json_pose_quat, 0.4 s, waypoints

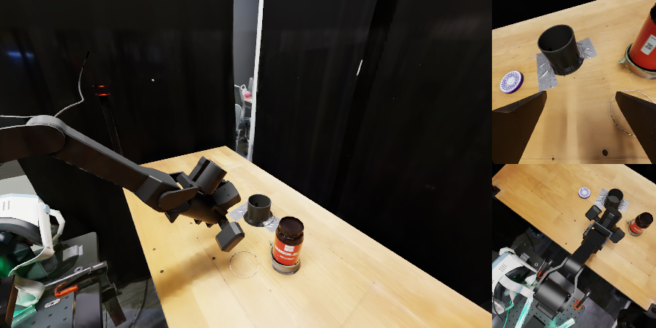R 459 56 85, 70 13 -71, -1 -98 -20, 86. Camera 248 -321 485, 49 74 -46, 85 -53 4
{"arm": {"position": [0.459, 0.056, 0.085], "rotation": [0.090, -0.923, 0.043, -0.373], "gripper": 0.086}}

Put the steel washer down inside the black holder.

{"arm": {"position": [0.334, 0.168, 0.036], "rotation": [0.156, -0.978, 0.046, -0.133]}}
